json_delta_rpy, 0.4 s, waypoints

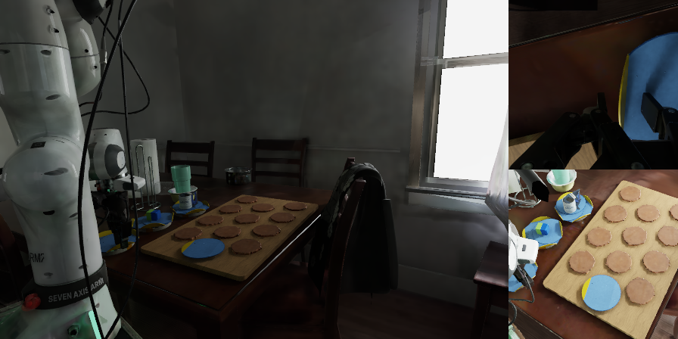R 199 291 37, 0 0 -100, 0 100 0, 41. Camera -123 -622 437, 69 69 -21, 70 -71 -4

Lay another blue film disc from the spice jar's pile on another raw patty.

{"arm": {"position": {"x": -1.4, "y": 1.1, "z": 0.3}, "rotation": {"roll": 0.5, "pitch": 0.5, "yaw": -0.7}, "grip": 0.01}}
